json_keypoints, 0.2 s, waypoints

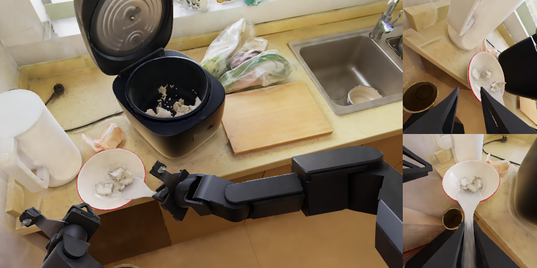R 409 99 92, 44 63 -64, 77 -63 -9, 16. L 408 284 102, 78 0 -62, 42 -74 53, 40. Camera 113 71 773, 54 -15 -83, -27 -96 0
{"right": {"points": [355.7, 23.1, 168.3, 394.9, 110.1, 93.4, 422.4, 87.7, 90.3]}, "left": {"points": [314.0, 284.2, 177.0, 420.4, 261.6, 118.2, 395.2, 305.9, 86.3]}}

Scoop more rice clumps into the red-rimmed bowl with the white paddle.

{"right": {"points": [396.4, 72.0, 222.0, 416.9, 132.4, 119.8, 430.2, 117.9, 115.9]}, "left": {"points": [314.6, 284.4, 176.9, 420.7, 262.0, 117.3, 395.4, 306.6, 85.9]}}
